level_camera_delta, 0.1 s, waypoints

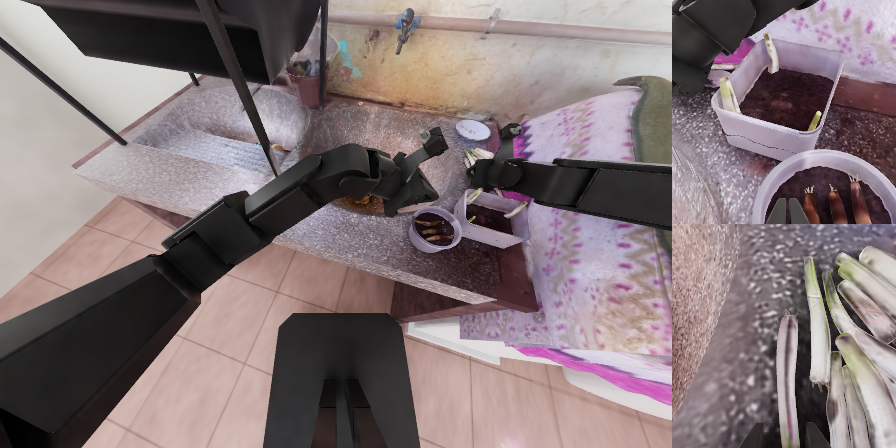R 391 385 395, 3 66 75, 100 -1 -4, 18. L 183 283 224, 93 38 -2, -2 0 -100, 1. Base. Camera 398, 0 87 50, 100 0 0

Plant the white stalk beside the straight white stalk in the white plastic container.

R499500499499500501486 L500500500499499501502 B500500501
